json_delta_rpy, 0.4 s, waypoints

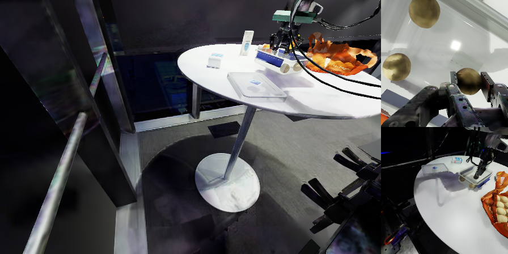R 707 -246 39, 0 0 -100, 95 32 0, 35. Camera 300 522 226, 63 -44 -64, -54 -84 4

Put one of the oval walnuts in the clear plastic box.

{"arm": {"position": {"x": -1.3, "y": 0.7, "z": 2.1}, "rotation": {"roll": 0.1, "pitch": 0.1, "yaw": 0.1}, "grip": 0.00}}
